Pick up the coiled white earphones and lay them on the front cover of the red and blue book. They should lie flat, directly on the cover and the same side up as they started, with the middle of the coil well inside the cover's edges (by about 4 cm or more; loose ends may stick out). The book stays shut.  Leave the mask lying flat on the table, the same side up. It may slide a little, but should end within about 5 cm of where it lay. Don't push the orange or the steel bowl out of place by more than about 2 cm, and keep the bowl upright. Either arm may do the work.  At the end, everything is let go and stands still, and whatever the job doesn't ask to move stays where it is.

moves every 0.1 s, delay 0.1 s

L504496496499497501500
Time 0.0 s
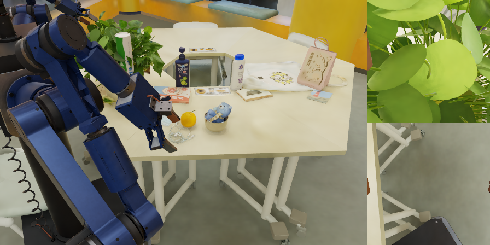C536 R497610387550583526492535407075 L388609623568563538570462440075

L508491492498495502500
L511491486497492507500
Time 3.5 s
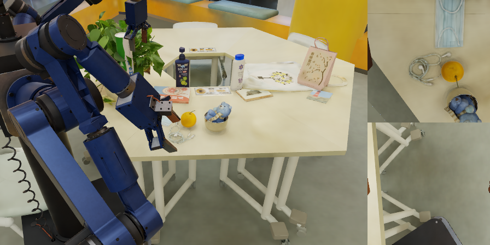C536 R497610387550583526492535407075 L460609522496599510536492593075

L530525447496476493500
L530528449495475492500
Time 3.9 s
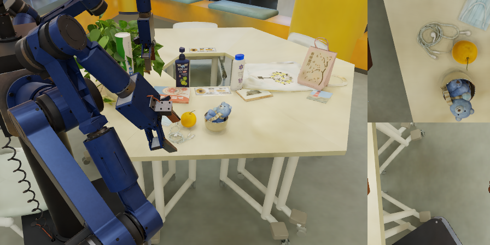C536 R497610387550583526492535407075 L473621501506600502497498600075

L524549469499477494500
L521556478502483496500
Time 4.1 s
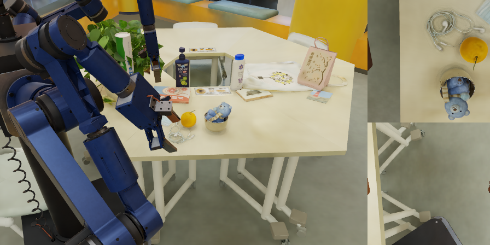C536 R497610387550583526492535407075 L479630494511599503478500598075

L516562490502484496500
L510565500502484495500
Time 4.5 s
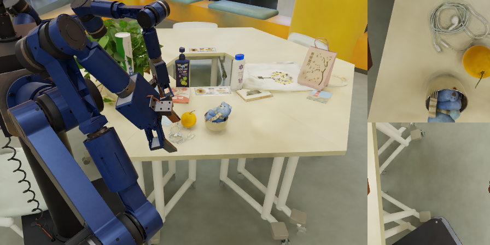C536 R497610387550583526492535407075 L486656493517598509455499589075

L505557510502490496500
L503551510502495496500
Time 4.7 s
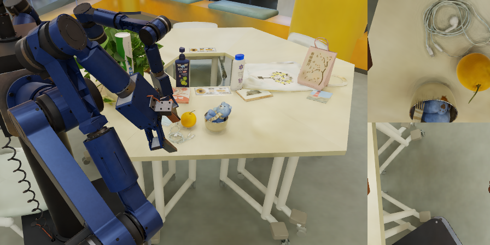C536 R497610387550583526492535407075 L488669495520597513447500585075

L502547511503497496500
L501546511503499496500
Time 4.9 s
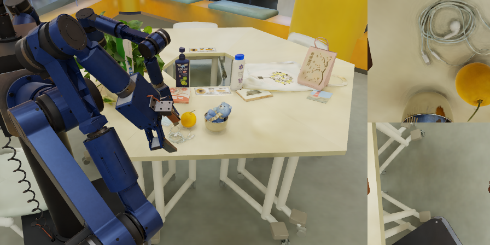C536 R497610387550583526492535407075 L489678498523596515444500583075

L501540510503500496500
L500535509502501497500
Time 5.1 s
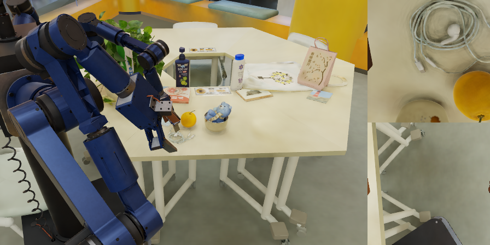C536 R497610387550583526492535407075 L489687500526595517445500583075

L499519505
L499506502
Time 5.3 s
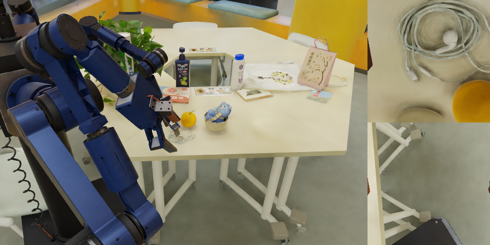C536 R497610387550583526492535407075 L488692501527595518445500584075

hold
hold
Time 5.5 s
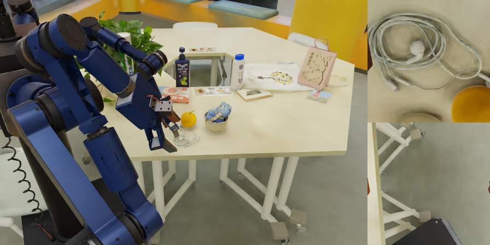C536 R497610387550583526492535407075 L489692501527595518445500584075

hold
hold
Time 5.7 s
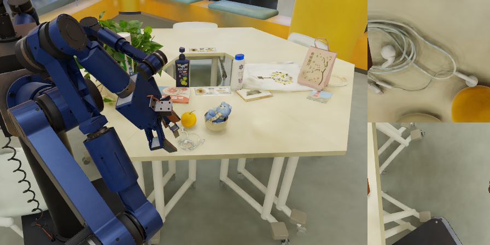C536 R497610387550583526492535407075 L489692501527595518445500584075

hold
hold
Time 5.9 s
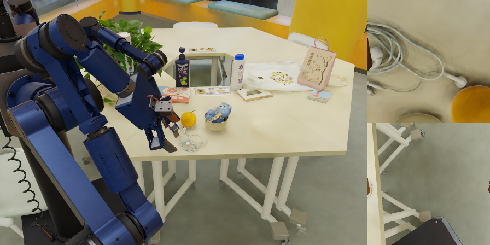C536 R497610387550583526492535407075 L489692501527595518445500584075

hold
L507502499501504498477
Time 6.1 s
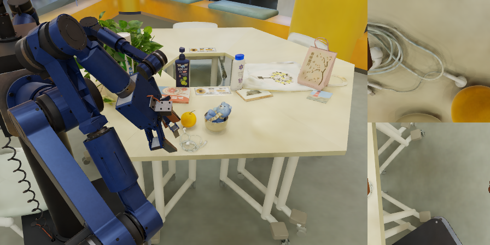C536 R497610387550583526492535407075 L489692501527595518445500584075

L515504499502508497477
L517505499503509496483
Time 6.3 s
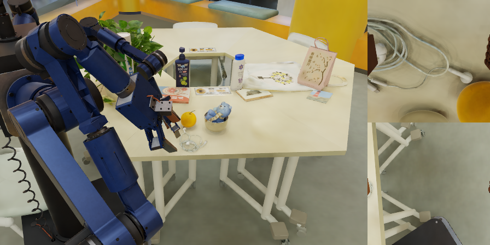C536 R497610387550583526492535407075 L492693501531594517450500587052

L517505498503509496500
L517505498502510496500
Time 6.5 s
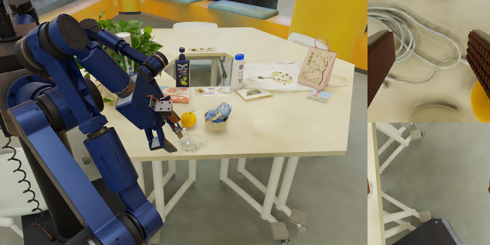C536 R497610387550583526492535407075 L496694500535592517457500590050

L517506499502509496500
L512509500502507497500
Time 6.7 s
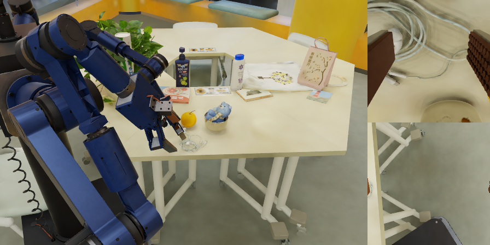C536 R497610387550583526492535407075 L500695500539591516463499593050

L508511499501505498500
L504513499
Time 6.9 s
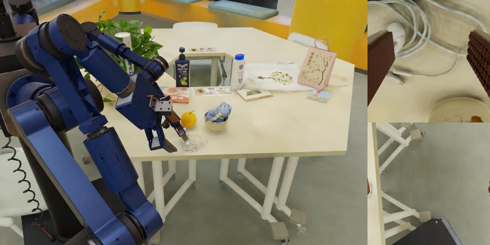C536 R497610387550583526492535407075 L502697500541590515467499594050

L501515500
L499509500
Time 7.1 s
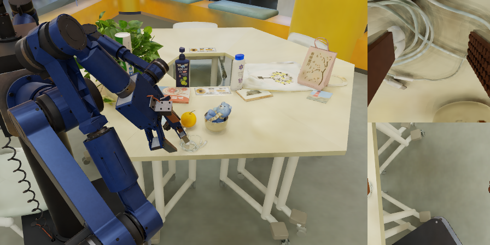C536 R497610387550583526492535407075 L502700500541590515467499595050

L499502500
L500500500
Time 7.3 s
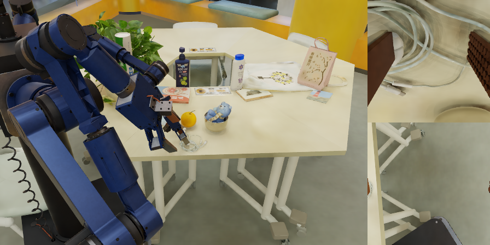C536 R497610387550583526492535407075 L502700500541590515467499595050

hold
L503493497500504499500
L505485494501507498500
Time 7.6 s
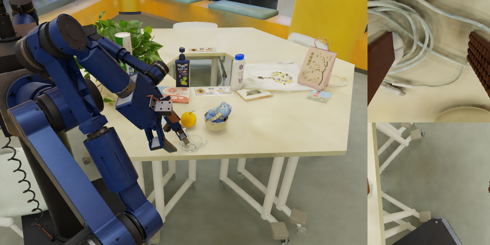C536 R497610387550583526492535407075 L502700500542590514470499595050

L508491494501510498500
L510500492500512497500
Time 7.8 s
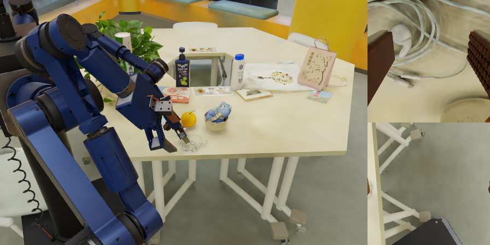C536 R497610387550583526492535407075 L504697498545589512477499597050

L506509496500506498500
L501514500
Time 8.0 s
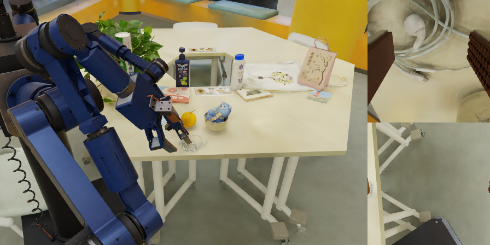C536 R497610387550583526492535407075 L506699497547588509482499598050

L499510499
L499503499
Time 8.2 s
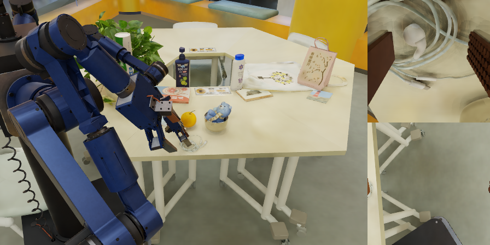C536 R497610387550583526492535407075 L505701497546588509482499598050

hold
hold
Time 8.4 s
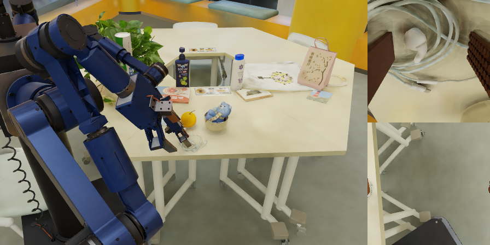C536 R497610387550583526492535407075 L505701497546588509482499598050

hold
L501500501500500500472
L500500500500500500472
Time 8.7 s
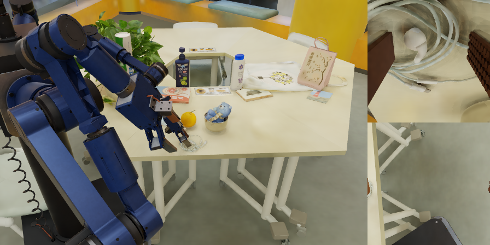C536 R497610387550583526492535407075 L505701497546588509483499598043

L500500500500500500480
L500500500500500500490
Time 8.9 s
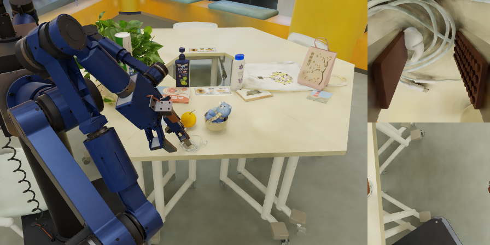C536 R497610387550583526492535407075 L506701497547588509483499598033

L500500500500500500491
L500500500500500500491
L494485499
L487469498
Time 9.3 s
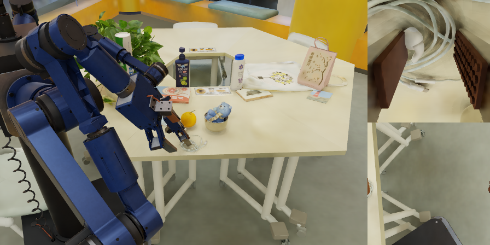C536 R497610387550583526492535407075 L504699497546588509482499598032

L484456501
L482451504500501500490
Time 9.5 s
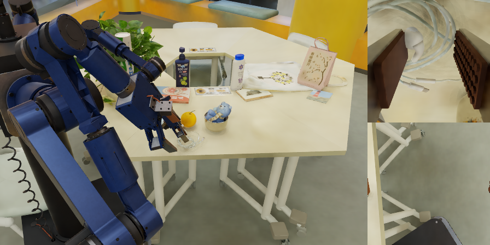C536 R497610387550583526492535407075 L500691496546588509482499598032

L484452519500507500490
L485455532500513499490
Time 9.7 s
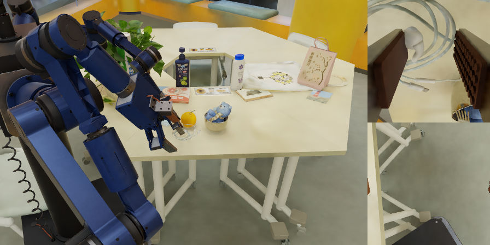C536 R497610387550583526492535407075 L496681498546588506487499599032

L490464550500517499490
L492473559500520500490
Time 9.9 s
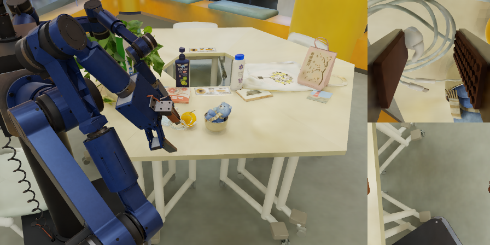C536 R497610387550583526492535407075 L493673507547588500502499600032

L494479566500519500490
L494481566500518500490
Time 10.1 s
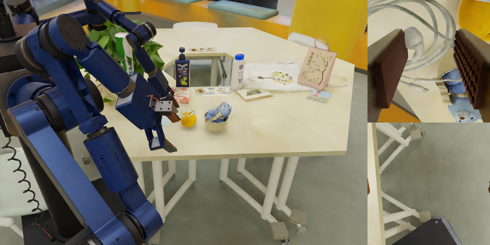C536 R497610387550583526492535407075 L492668520546588493518498598032

L494481566499518500490
L493481566499518500490
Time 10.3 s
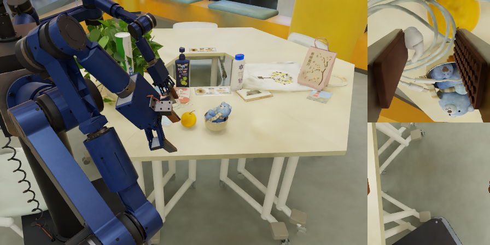C536 R497610387550583526492535407075 L490664533545588486533499594032

L493482566499518500490
L494482565499518500490
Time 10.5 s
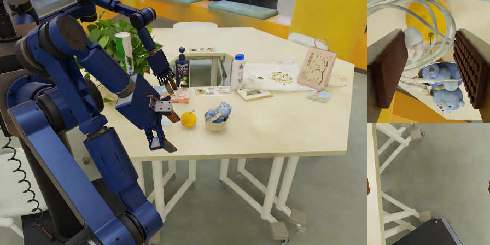C536 R497610387550583526492535407075 L488661546541589479548499588032

L493484566499518500490
L493486565499519500490
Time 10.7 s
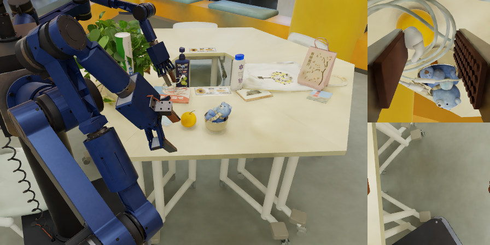C536 R497610387550583526492535407075 L486657559538588472561499579032

L492497564500522500490
L491508563500524500490
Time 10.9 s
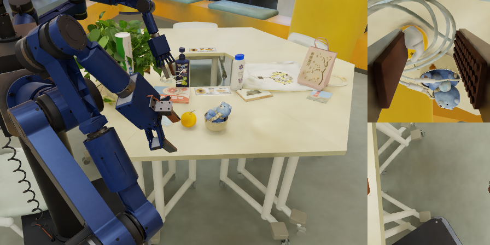C536 R497610387550583526492535407075 L484656572532589467574498567032

L491521553499514501490
L493529543499504501490
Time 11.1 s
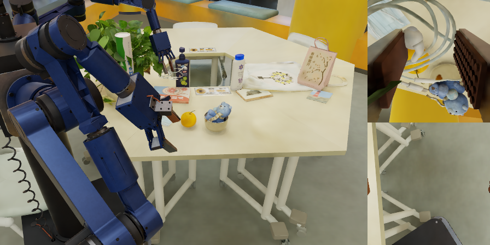C536 R497610387550583526492535407075 L483659585528588463581499558032

L492538533
L492543528
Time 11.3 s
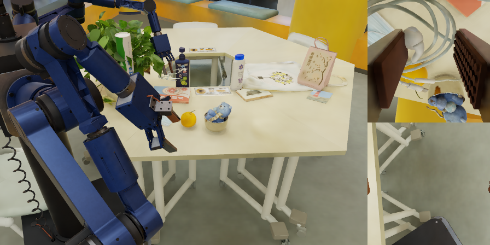C536 R497610387550583526492535407075 L481667592527589462583499556032

L491547521
L492549517
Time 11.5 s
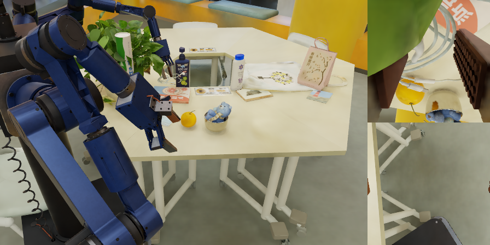C536 R497610387550583526492535407075 L479677597527589462583499556032

L494542512
L494535509
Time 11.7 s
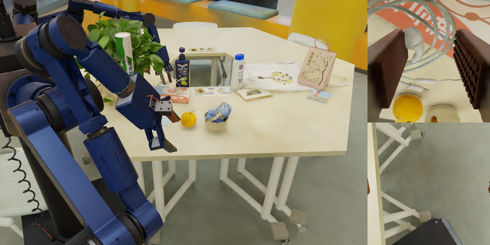C536 R497610387550583526492535407075 L478686599526589462583500556032

L497519504
L498506500
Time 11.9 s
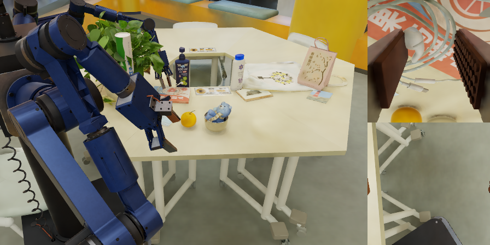C536 R497610387550583526492535407075 L477691601526589462583500557032

hold
hold
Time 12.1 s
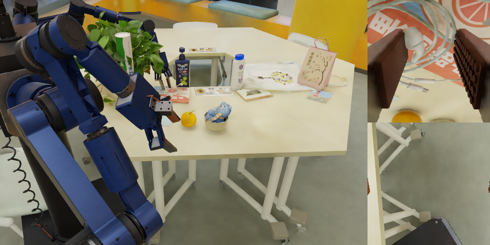C536 R497610387550583526492535407075 L477691601526589462582500557032

hold
L500507503
L500515506
L500515504
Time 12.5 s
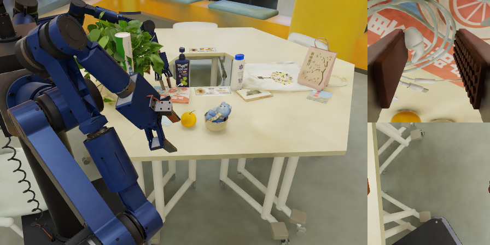C536 R497610387550583526492535407075 L477693602526589462583500556032

L500512501
L499506500
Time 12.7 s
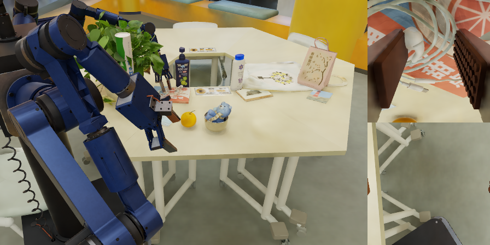C536 R497610387550583526492535407075 L477696602526589462583500556032

hold
hold
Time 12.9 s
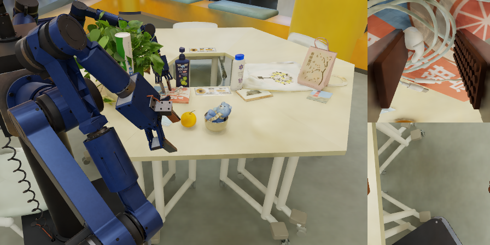C536 R497610387550583526492535407075 L477696602526589462583500556032

hold
L500500499500500500522
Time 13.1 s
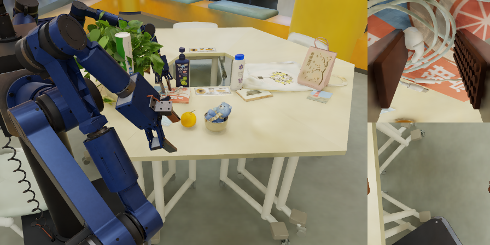C536 R497610387550583526492535407075 L477696602526589462583500556032

L500500499500500500522
L500488499500500500518
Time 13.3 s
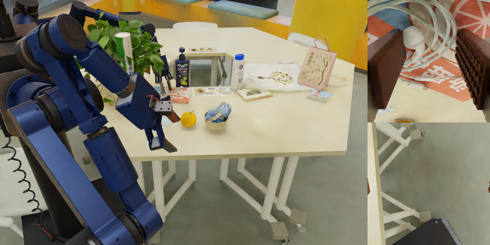C536 R497610387550583526492535407075 L477696602526589462582500557048

L500476500500500500505
L498466504500500499524
